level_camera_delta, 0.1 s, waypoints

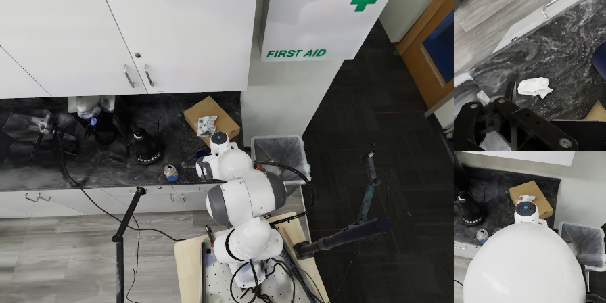R -32 1214 515, 0 100 5, -87 -2 49, 88. Camera 1356, 0 90 44, 100 0 0

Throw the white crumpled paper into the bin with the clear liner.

R528519529502513500500
